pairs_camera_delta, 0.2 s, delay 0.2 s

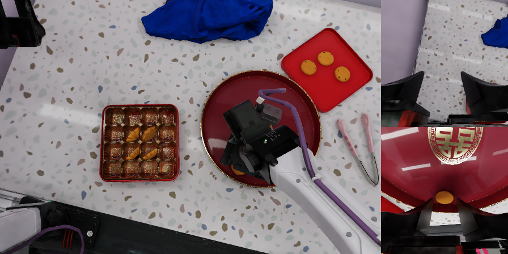R 124 89 705, 6 6 100, 93 36 -7, 57. L -341 -193 567, 0 -53 85, 100 1 0, 89. Camera 735, 1 -21 -98

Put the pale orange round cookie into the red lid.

R: position x=-1 y=+2 z=+16 rotation rx=-0.2 ry=+0.4 rz=+0.0 grip=-7 | L: position x=+0 y=+0 z=+0
